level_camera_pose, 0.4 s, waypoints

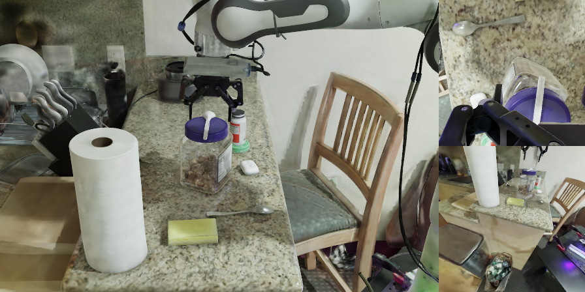R -17 500 1063, -4 100 -1, -100 -4 2, 86. Camera 731, 0 47 88, 100 -1 0
R496625516496600499400496502086

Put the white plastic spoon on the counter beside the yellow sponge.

R492625520500600500400500508086
